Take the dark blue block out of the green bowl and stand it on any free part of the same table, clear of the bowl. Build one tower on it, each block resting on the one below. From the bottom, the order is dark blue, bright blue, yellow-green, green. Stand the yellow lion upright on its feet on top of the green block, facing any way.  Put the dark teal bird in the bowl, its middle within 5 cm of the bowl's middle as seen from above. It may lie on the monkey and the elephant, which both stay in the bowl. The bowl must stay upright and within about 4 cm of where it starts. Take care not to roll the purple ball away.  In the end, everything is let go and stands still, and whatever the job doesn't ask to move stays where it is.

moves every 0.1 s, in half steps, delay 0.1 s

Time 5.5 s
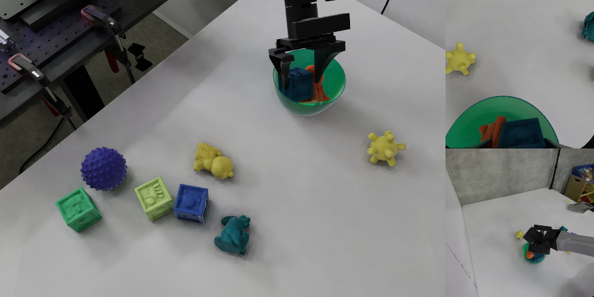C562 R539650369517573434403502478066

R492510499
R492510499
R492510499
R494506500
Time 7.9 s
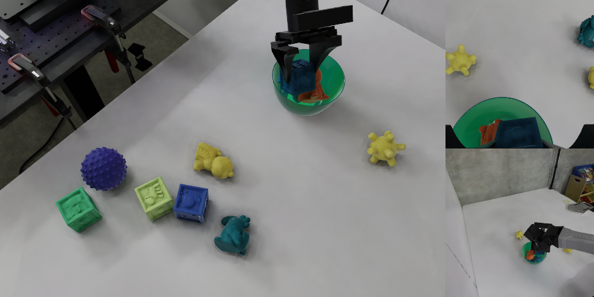C562 R539642369517573434403501476048

R496332483497498480500
R474362468503496488500
R401430450516492515500
R335492439525490540500
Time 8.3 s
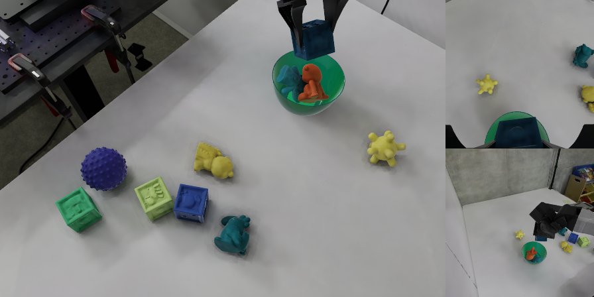C562 R538615366525571434404512476048

R317540434533480543500
R333558438536472534500
R357566448538464524500
R371568456539456520500
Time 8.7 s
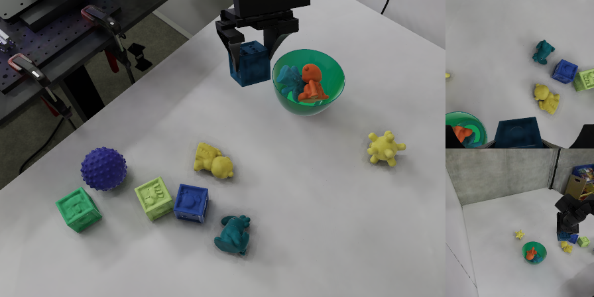C562 R508619352513584447404497473048

R375592462542454519500
R373616467547452523500
R370628475547452523500
R373638478546454520500
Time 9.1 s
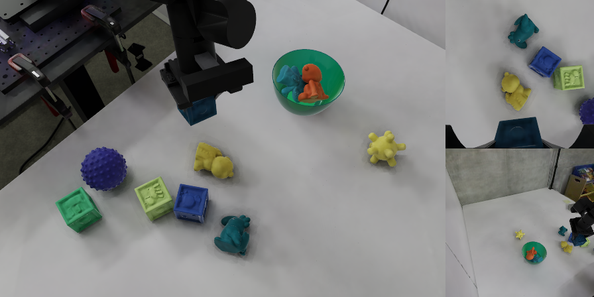C562 R486631341510594467410495458048

R393644494540456518500
R412638506535458516500
R448610516524466510500
R479590522516472504500
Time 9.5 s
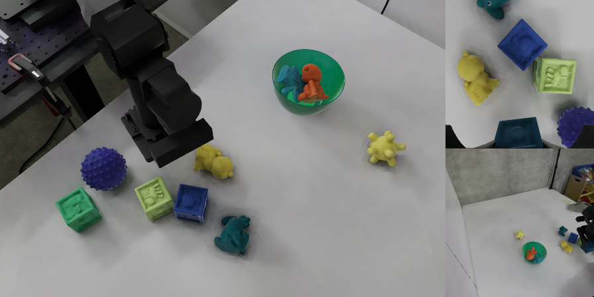C562 R469648336507599485418497443048

R495572519510480502500
R495564517507486503500
R492556520507492505500
R489548523509494506500
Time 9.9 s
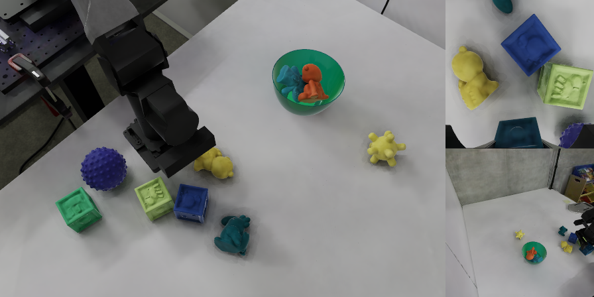C562 R469654334510599486423499436048

R488544525510496508500
R488542525508496507500
R489542523508498507500
R489540523509498506500
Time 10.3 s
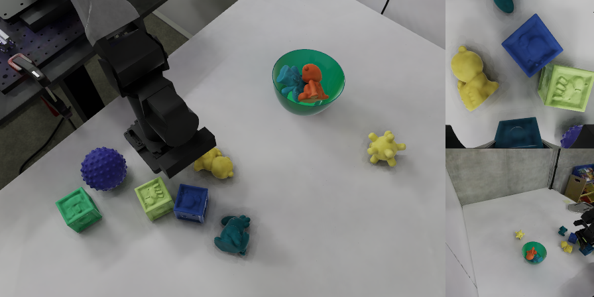C562 R469655335510599487423499436048

R489534523509498506500
R493522517505498504500
R502508507
R506500500
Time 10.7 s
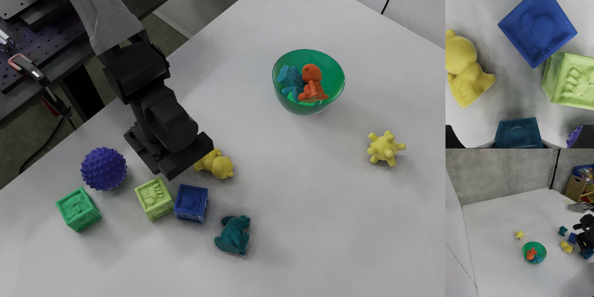C562 R467660338507599491424499435048

hold
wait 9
R498508499502500501500
R497518501
R497522501
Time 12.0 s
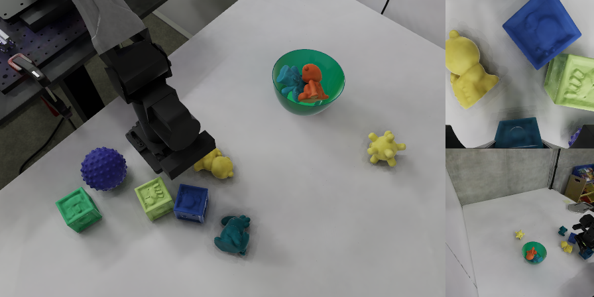C562 R468660338507599490424499435048

R495524502
R494520504
R494520504
R494516504
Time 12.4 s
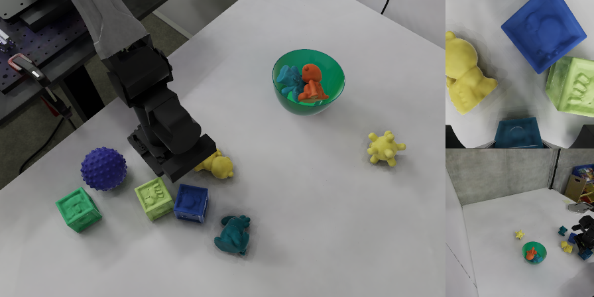C562 R468662337508599490424499435048

R494512504
R495508502504500501526
R497506503502500501526
R497506501502500501516
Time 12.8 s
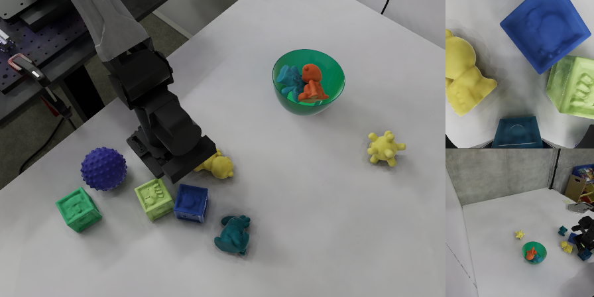C562 R468663338508599490424499435066

R495506502
R497506503
R497504501
hold
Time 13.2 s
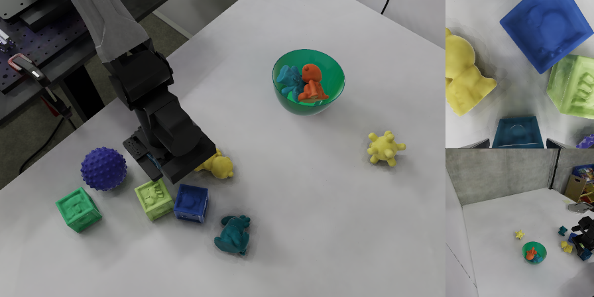C562 R468664338507599491424499435074

hold
R511454489493500495500
R521406478485500488500
R525380469482498486500
R532358457479498483500
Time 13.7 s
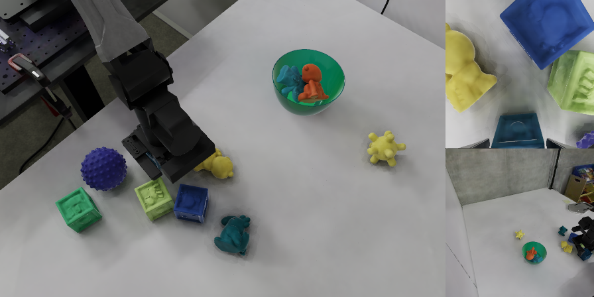C562 R467662338507599491424500435074

R538390436483484483500
R547428413485472483500
R560444392483450478500
R558464381481436477500
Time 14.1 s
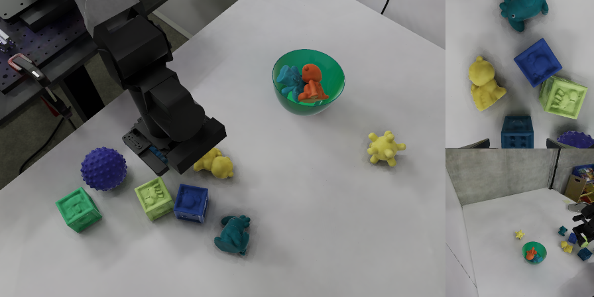C562 R474647329516598485431500428074

R556478385479426477500
R564480386475422475500
R546496428486430481500
R527514470494440487500
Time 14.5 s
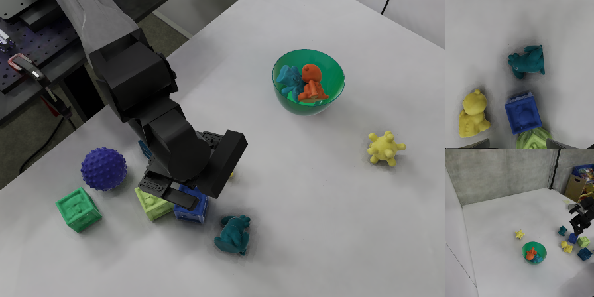C562 R483645311532593485458500409074

R513530494497456490500
R513538494495468491500
R507524494496480494500
R498516499501490498500
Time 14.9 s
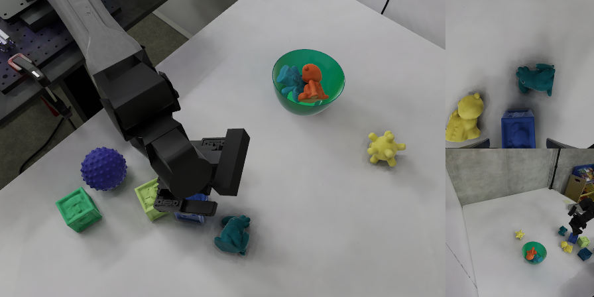C562 R487648308540591490479499402074

R493512502
R494508500
R492506499
R493506497
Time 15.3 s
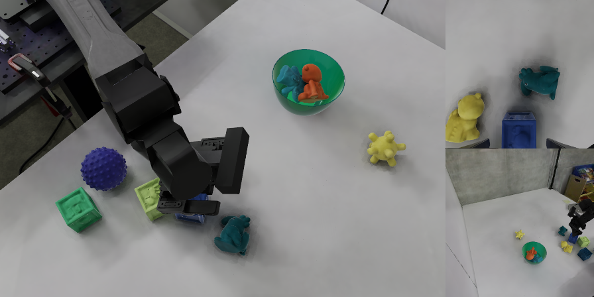C562 R487650309542591492483499401074

R492506499
R496504499
hold
hold
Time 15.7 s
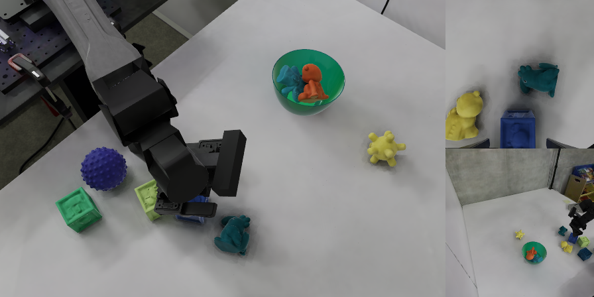C562 R486650308541591492482500402074

hold
R500512500
R497526501501502503500
R494540504505502504500
R491548507507504505500
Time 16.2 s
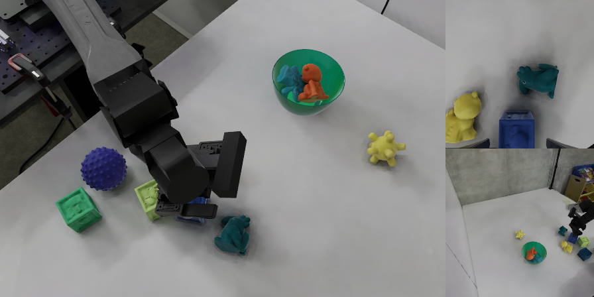C562 R486652308541591492482500402074

R494550504505504504500
R498542499
R499536497
R498538499
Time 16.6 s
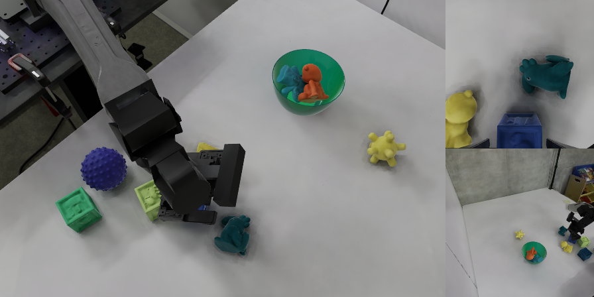C562 R486661309540592494482501402074

R497530501
R498522499
R499510497
R502500494
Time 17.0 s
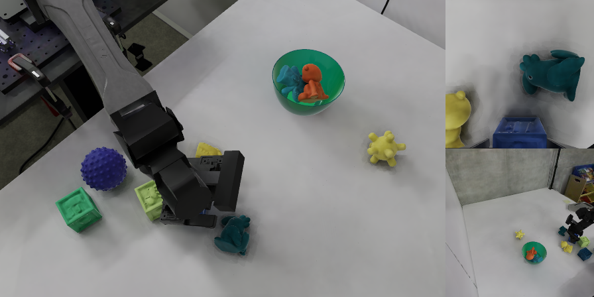C562 R485667310539592496482503402074

R506488490
R507482488494504498500
R507482488494504498500
R506482490
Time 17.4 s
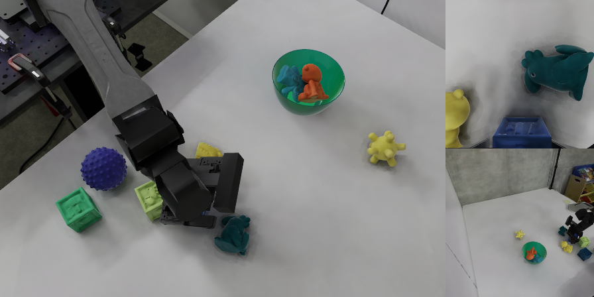C562 R485668310539592496482503402074

R503484493
R504484491
R503484493
R503484493
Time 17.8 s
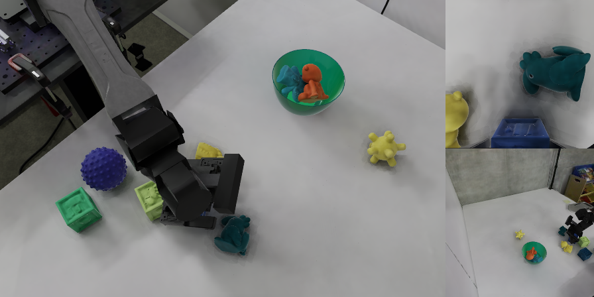C562 R485668310539592495481503402074

R503484493
R504484495
R504486495
R504486495
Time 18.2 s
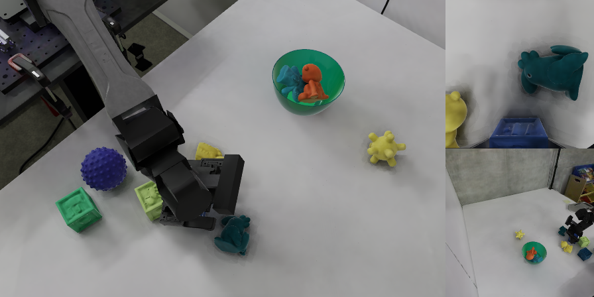C562 R485668309538592494480502402074

R504486495
R504486495
R503488497
R503492499
hold
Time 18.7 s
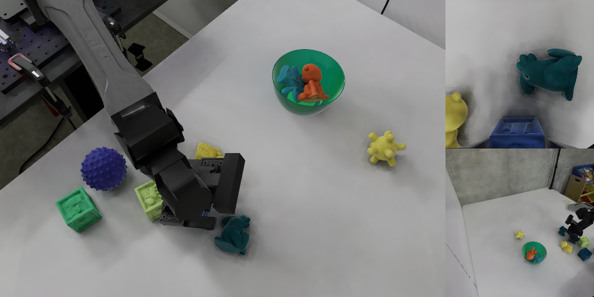C562 R485666308539592493480501402074

R499504504
R497508503
R497508503
R497508503
R499508504
R499508504
R499508504
R497508503
R497508503502500501468
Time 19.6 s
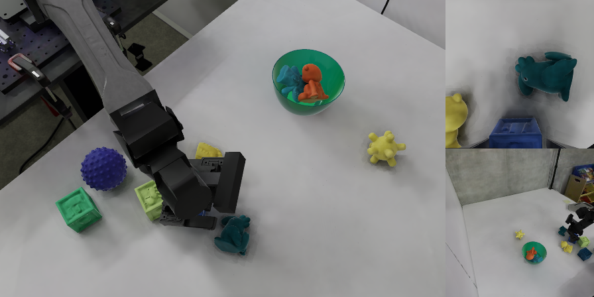C562 R486665308539592493480501402074

R499508504502500501468
R499508504502500501482
R499506504
R499506504
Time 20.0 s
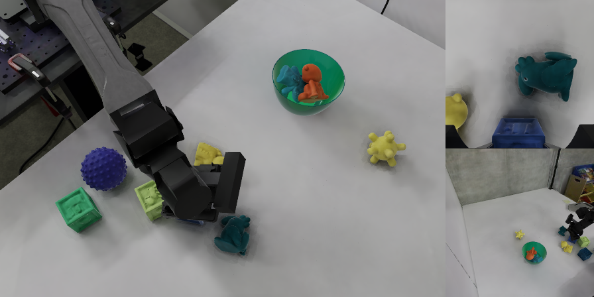C562 R486665308539592493480501402045

R499506504
R508454490495500496507
R518402475488500491500
R534360464482508486500
R554316444472516478500
R550294455474532479500
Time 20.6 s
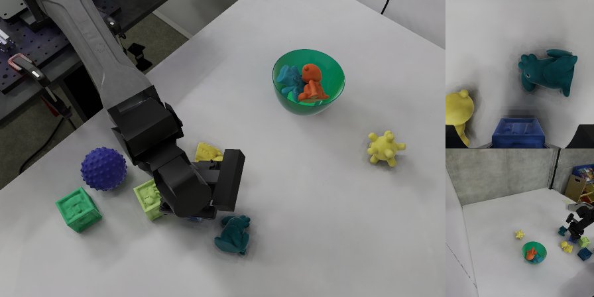C562 R485660308539592493479502402045

R537294478483544483500
R505326530497554492500
R481358564504560500500
R444402603511562504500
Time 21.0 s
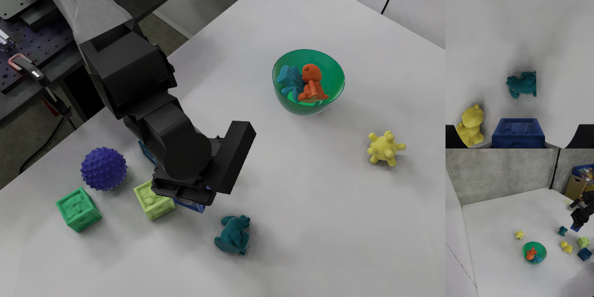C562 R488634308540589480459498409045

R424432621510562506500
R416466620505556504500
R423484609499550502500
R438516587498538499500
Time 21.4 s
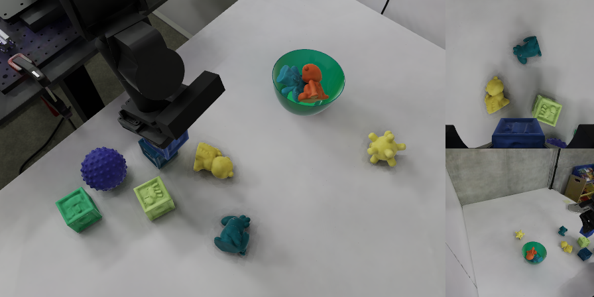C562 R475626327530592476436501423045

R447542574499528502500
R463576550501518503500
R473598537504512506500
R492576514501506503500
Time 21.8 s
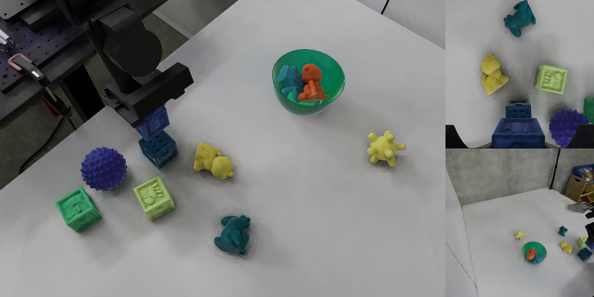C562 R466636339526593472426500433045

R504562501499504502500
R509546499498502499500
R509538499498502499500
R506526502
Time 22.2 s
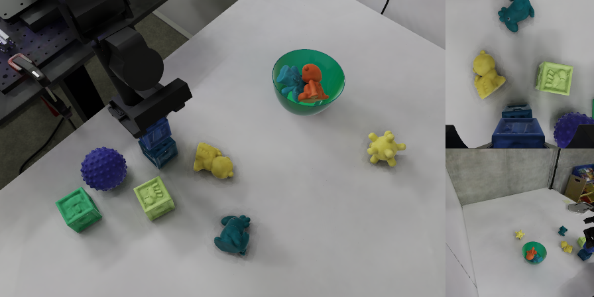C562 R466644338527591470424500435045

R502520505
R502518507
R502516507
R502516507
R502516507
R502514507
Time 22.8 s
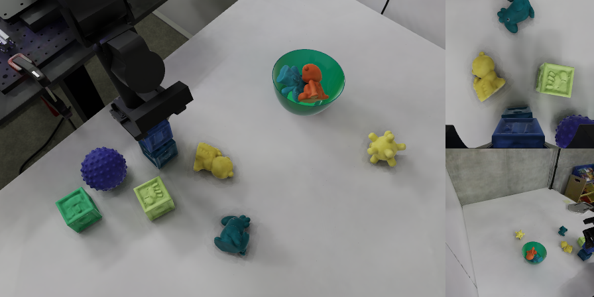C562 R467645338527591469424500435046

R500510504
R499504502
hold
hold
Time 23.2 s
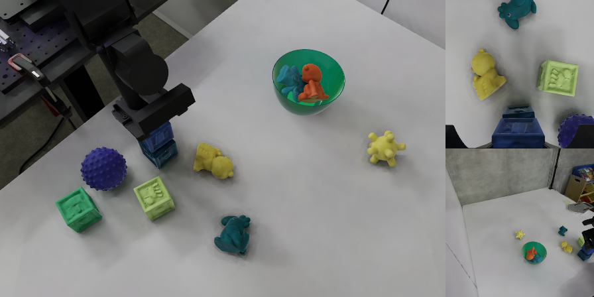C562 R467647339526592470424500435046

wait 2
R499510502
R497520503501498503500
R496526505505500504500
R495526507505500504500
R497518503
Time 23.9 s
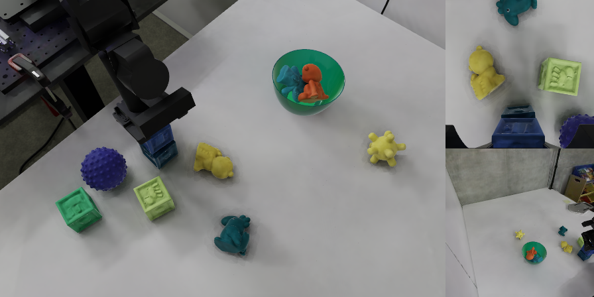C562 R466650339525592471424500435046

R500512500
R501506498
R501506498
R500504500500498500528
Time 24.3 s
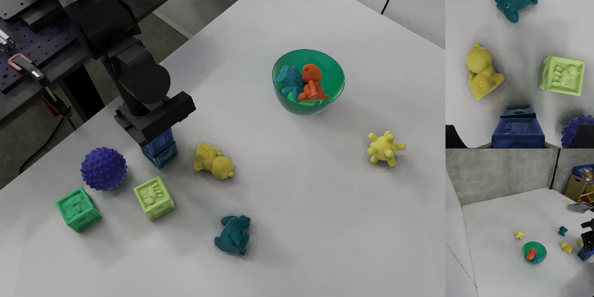C562 R466652339525592471424500435046

R501502498500498500528
R500502500502498501517
hold
hold
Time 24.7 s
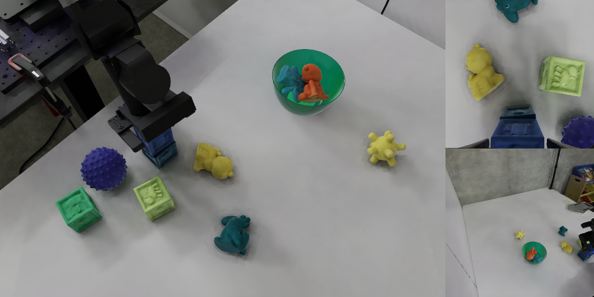C562 R467652339525592471424500435075

hold
R511448489492500493500
R520402478484500485500
R523364479479502483500
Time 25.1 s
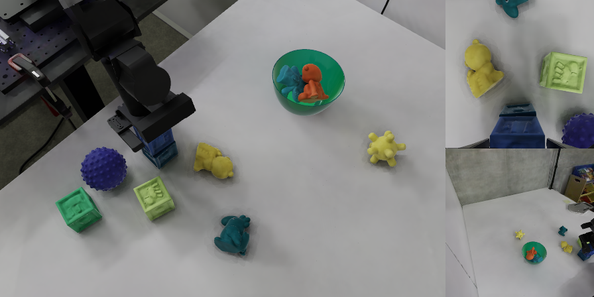C562 R466652340523593472424500435074

R527336481476504480500
R538350485475508482500
R551372486474514485500
R573438479477524493500
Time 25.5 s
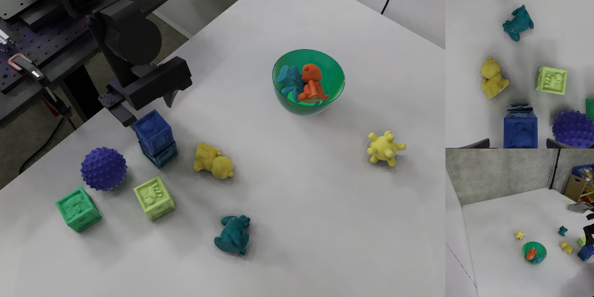C562 R469634339528589465424499436074

R584488473477532498500
R603524452467548496500
R607552441461558495500
R611560421449570488500
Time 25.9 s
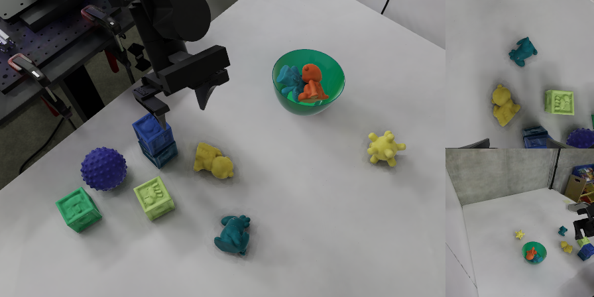C562 R485633336525583450416492446074

R612554402439578480500
R593554390434582476500
R574560387433582474500
R533558401440574478500
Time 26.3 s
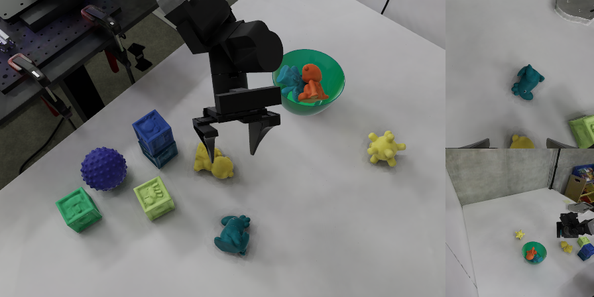C562 R506649323510563423403488478074

R500554418449564482500
R482528437460548486500
R486506447467536485500
R491484462477524487500
